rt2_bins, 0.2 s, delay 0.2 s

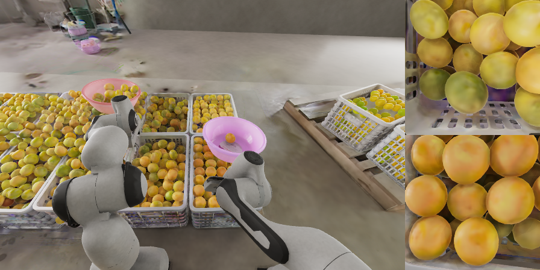R 277 -15 354, -1 27 -96, 8 -96 -27, 66. L 580 474 352, 4 0 -100, -100 -8 -4, 78. Camera -69 64 1083, 69 3 -72, 6 -100 1

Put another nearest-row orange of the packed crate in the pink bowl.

0 128 128 128 128 128 128 37 128 128 128 128 128 128 2
